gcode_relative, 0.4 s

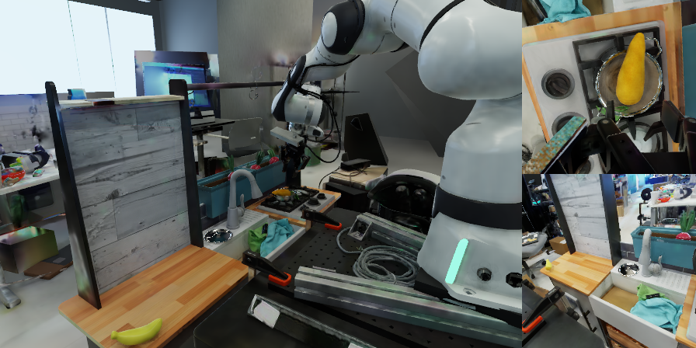R 618 -463 156, 21 2 -98, 97 -13 21, 46. Camera 4 569 509, 57 -77 -29, -81 -59 0

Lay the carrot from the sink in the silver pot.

G91 G1 X-9.5 Y0.2 Z9.3 A0.0 B0.0 C0.0 S45.8
